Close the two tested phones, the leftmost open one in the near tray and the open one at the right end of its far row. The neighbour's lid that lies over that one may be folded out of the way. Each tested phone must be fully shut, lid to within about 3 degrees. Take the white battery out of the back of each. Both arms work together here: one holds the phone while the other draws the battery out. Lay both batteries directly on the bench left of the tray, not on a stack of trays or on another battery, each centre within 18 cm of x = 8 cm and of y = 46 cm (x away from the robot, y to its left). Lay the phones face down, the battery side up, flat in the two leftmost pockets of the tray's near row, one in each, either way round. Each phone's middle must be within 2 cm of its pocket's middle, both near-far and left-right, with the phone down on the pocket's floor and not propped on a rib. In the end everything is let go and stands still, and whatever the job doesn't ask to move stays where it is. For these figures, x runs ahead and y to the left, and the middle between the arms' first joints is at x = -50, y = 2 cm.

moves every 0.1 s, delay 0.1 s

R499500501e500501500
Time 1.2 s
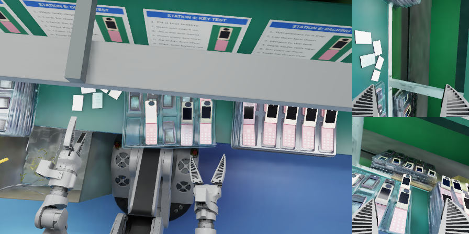C582 R530779252508536593595468504119e491744092 L406764280509537592501407537119e401770124

R497500504501500502500e502504502
R494500509502500505500e504509504
R490500513503500507500e506513507
R487500518504500509500e508517509
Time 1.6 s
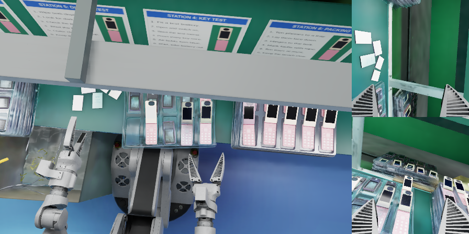C582 R528779254506534594596474503119e493747093 L406764280509537592501407537119e401770124

R483500521505500511500e511521512
R479500525505500513500e513524515
R475501528504499514500e514527519
R471502530503497515500e516530523
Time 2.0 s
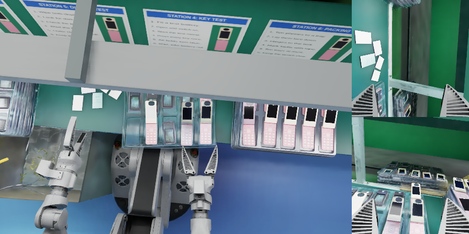C582 R519779264500528596600492502119e497755099 L406764280509537592501407537119e401770124

R468503532503496515500e518531526
R464503533502496515500e519530530
R460504533500495515500e521530533
R457505533499494515500e522530537
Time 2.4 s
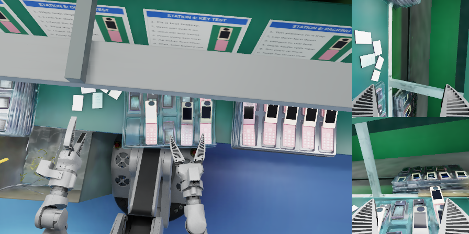C582 R504781276488525596598516508119e504766110 L406764280509537592501407537119e401770124

R455506533498492513500e523528541
R454508531496491511500e524526545
R454508528495491510500e526523548
R455509525494490508500e527519549
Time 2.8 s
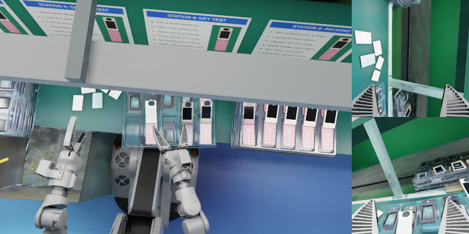C582 R485785287472527592592535517119e514776126 L406764280509537592501407537119e401770124

R457510522493489506500e527516552
R461510520492489503500e527512554
R466511517492490501500e527507555
R472510514491490499500e527503554
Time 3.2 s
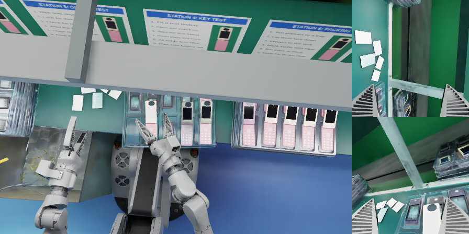C582 R467790293456535583585546526119e524781146 L406764280509537592501407537119e401770124

R480510512491490498500e526498554
R487508511492491496500e526494552
R493508509492492495500e526490550
R500505508492493494500e525487549
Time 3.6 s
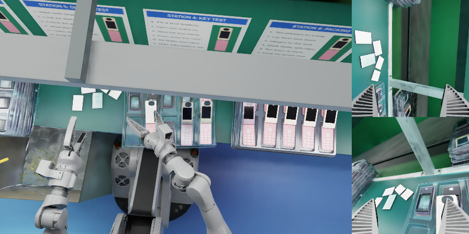C582 R459795295447547570582548530119e534779165 L406764280509537592501407537119e401770124

R507502508492494493500e523484546
R512499508493494493500e522481543
R515496508494495493500e521480539
R518494508495496493500e519479534
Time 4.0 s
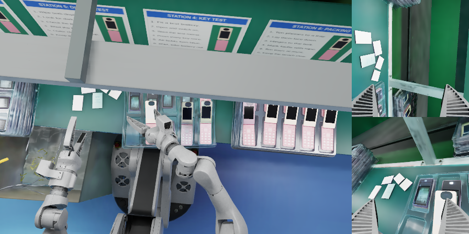C582 R461797296445559559583546532119e542773181 L406764280509537592501407537119e401770124

R520491508496497494500e518479530
R520490507496498495500e516479526
R520490506496498495500e514480523
R519489505497498495500e512481520
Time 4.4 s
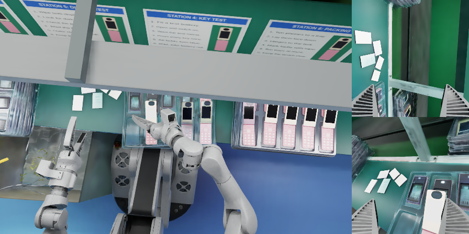C582 R467794297447567552585543532119e549766191 L406764280509537592501407537119e401770124

R516489505498499496500e510484516
R513490504499499497500e508487512
R511493503e506490508
R507496502499500498500e504494505
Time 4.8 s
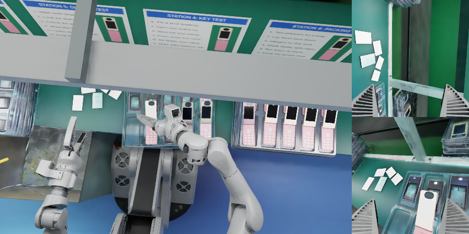C582 R472790298448570550586540533119e552761196 L406764280509537592501407537119e401770124

R503498501e501497504
R502499502
R500500500
hold
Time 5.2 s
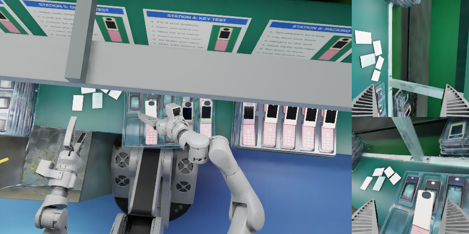C582 R473790299449571549586539532119e552760198 L406764280509537592501407537119e399769123

hold
R498510501498504495460 L507503502503507499460
R496521502496508489460 L513506504506514499460
R492521504496509487467e517469522 L516511503507517500463e441487492
R494517508497510487491 L518511503507518500488e442488498
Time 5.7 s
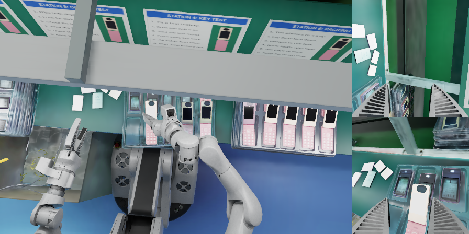C582 R469801295461580546592531525070e553755202 L409764281524529593504404529068e390768123

R506512518499513485500e529415547 L518514503506518500495
R508510522500514484500e510404558 L518511503506518500500
R508512523500515482500e487391567 L517509504507518499500
R510514526500516480500e462395568 L517508504507518499500
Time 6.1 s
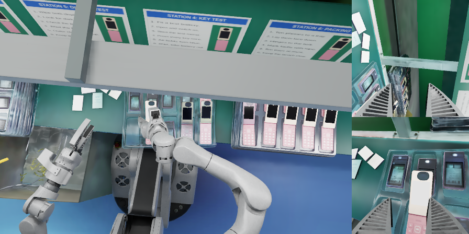C582 R465811294478588543597518514065e556733216 L416769282547520586508402519061e372765127

R514504528502513484500e465414552 L516509504507518499500
R516490531505509489500e475437532 L516508505508518500500
R502477527507503497500 L515507505508517499500
R497491508 L516506505508517499500
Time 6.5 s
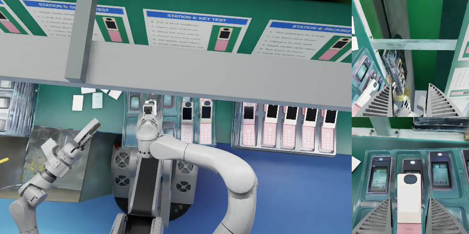C582 R469813300495589545600504502065e549712229 L422772283564512576509401508062e361765138

Re496483504 L517508504508518499500
Re495478505 L516507505508518499500
R497493505 L513505505507516499500
L511502505506514499500e479488544
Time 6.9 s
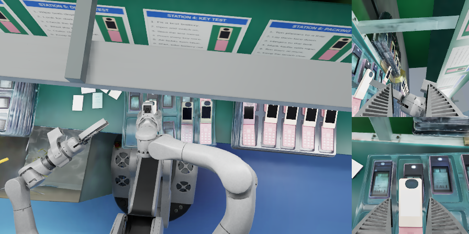C582 R469811301495589546600504502065e547706231 L429776285582503557507400494062e353765158

R501502499e494480504 L509500504505511499500e478483537
R501503498e492474505 L502501504503506501500
R499495504 L502501503502505501500
R501498502 L505503501502506500500e488486519
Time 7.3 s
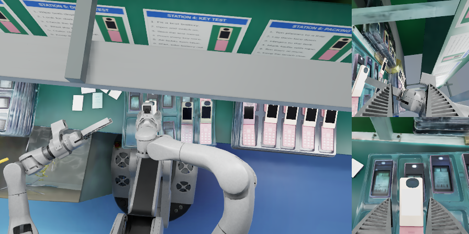C582 R469812301495589546600504503065e546702232 L431776286588499548505401489062e348762169

R502502499e493480503 L505501501503505500500e485482520
R502502499e491476503 L501502504503504501500
R500496504 L502503503502505500500
R502500501 L503501503502505500500
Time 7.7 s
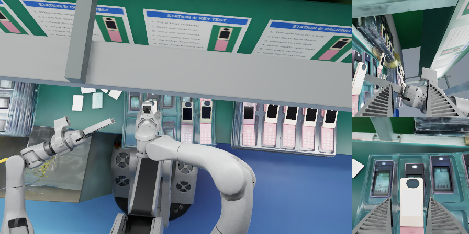C582 R468812301495589546600504503065e544698232 L434778286591497541504401485062e345757176

R503503499 L502499502502504500500e489482517
R502502499e494486502 L501499502e490484510
Re494487502 L495500504
R499497502 L498499502
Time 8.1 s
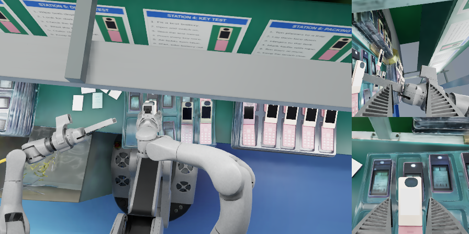C582 R469812301495589546600504502065e543695233 L435778286593497536503401483062e343753182

hold
hold
hold
hold
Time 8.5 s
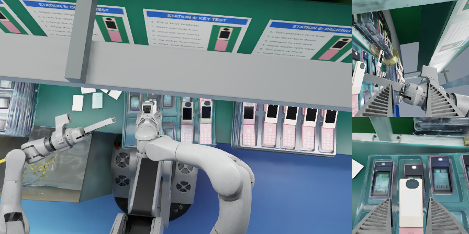C582 R469812301495589546600504502065e543694233 L434778286593497536503401483062e342753182

hold
hold
hold
R500507503
R500513507
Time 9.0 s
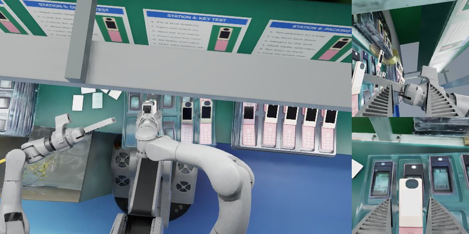C582 R469812301495589546600504502065e542694233 L434778286593497536503401483062e342753182

R500516507
R500515505
R500513503
R500508502
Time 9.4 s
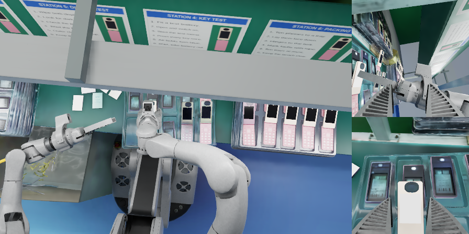C582 R469817304495588546600504502065e541697234 L434778286593497536503401483062e342753182

R499507501
R500508502e495500502
R500508501e495500502
R499505503
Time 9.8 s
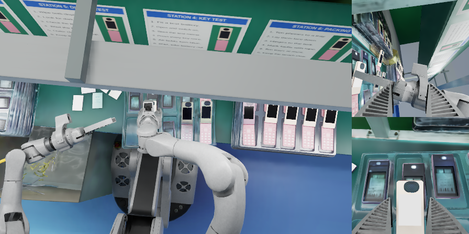C582 R469820304495589546600504502065e540698234 L434778286593497536503401483062e342753182

R499504504
R500506503
R501506501
R501504499
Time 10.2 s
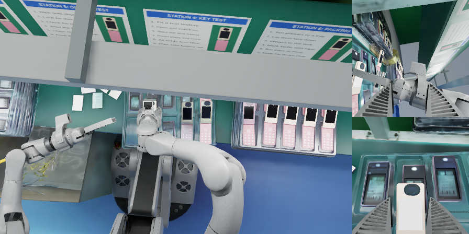C582 R469821306495588546600504502065e538699235 L434778286593497536503401483062e342753182

R500503498
R500502498
R500502499
R500502499
R500502499
hold
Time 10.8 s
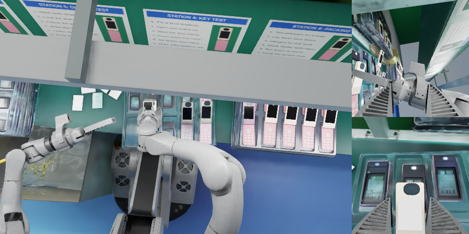C582 R469821306495589546600504502065e538699235 L434778286593497536503401483062e342753182

hold
R500500500500500500494
R500500500500500500494
R500500500500500500488
R500500500500500500488
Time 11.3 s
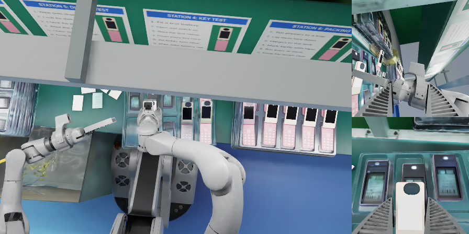C582 R469821306495589546600504502054e538699235 L434778286593497536503401483062e342753182

R500500500500500500488
R500500500500500500488
R500500500500500500488
R500500500500500500494
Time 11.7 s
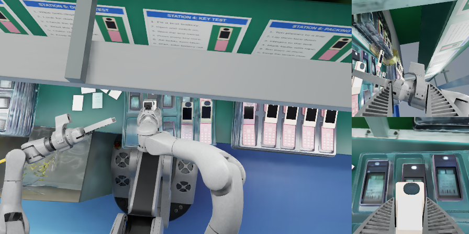C582 R469821306495589546600504502051e538699235 L434778286593497536503401483062e342753182

R500500500500500500494
R500500500500500500494
R500500500500500500504
hold
